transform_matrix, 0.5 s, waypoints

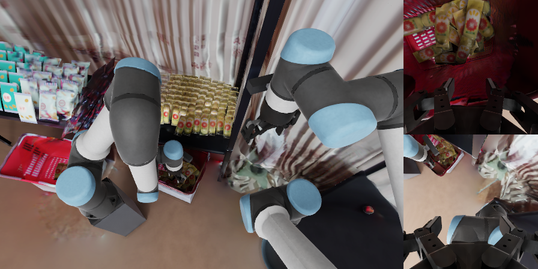R 108 -204 876, -3 -1 -100, 37 -93 0, 85. L 161 94 334, -6 6 -100, -57 -82 -1, 48. Camera -193 -31 1397, 50 0 -87, 4 -100 2
right matrix: 0.930 0.367 -0.029 0.108 0.367 -0.930 -0.012 -0.204 -0.031 0.000 -1.000 0.876; gripper: 0.085
left matrix: 0.821 -0.567 -0.064 0.161 -0.565 -0.824 0.056 0.094 -0.084 -0.009 -0.996 0.334; gripper: 0.048

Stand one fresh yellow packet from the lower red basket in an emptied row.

right matrix: 0.930 0.367 -0.029 0.108 0.367 -0.930 -0.012 -0.204 -0.032 0.000 -1.000 0.877
left matrix: 0.722 -0.690 0.045 0.176 -0.688 -0.724 -0.050 0.056 0.067 0.005 -0.998 0.236
